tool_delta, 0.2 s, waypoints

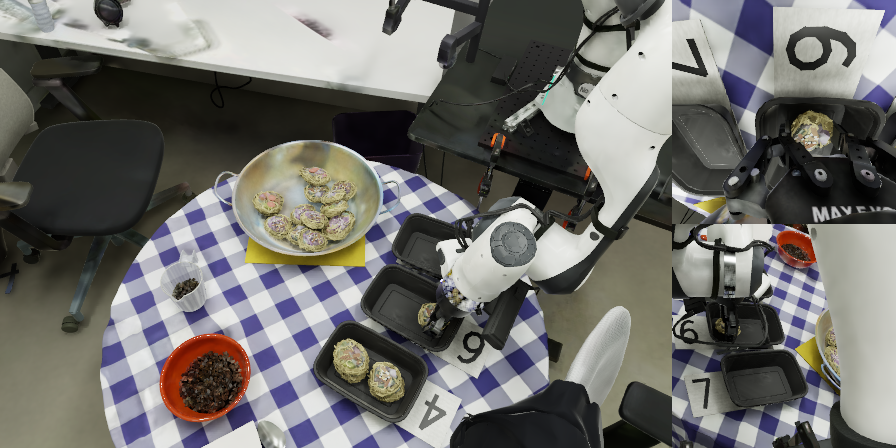R 195 931 457, -17 98 13, -51 2 -86, 53. Camera 958, 0 80 60, 100 0 0

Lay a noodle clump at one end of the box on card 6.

R498502508499500504461
